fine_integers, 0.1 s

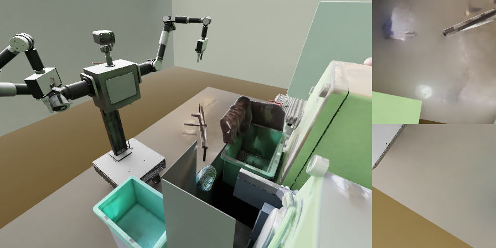R 291 -452 506, 0 1 -100, 66 -75 -1, 82. L 363 662 508, -13 -4 -99, -30 95 0, 82. Base. Head 0 4. Camera 1270 -667 930, -51 65 -56, 78 62 0
29066,-45215,50600,-29336,-10981,-8,8200,36257,66243,50794,4594,-29663,300,8196,0,0,0,-2,732

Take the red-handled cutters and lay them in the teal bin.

29072,-45211,50584,-29324,-10985,1,8200,36257,66243,50794,4576,-29655,299,8193,938,279,-95,0,729
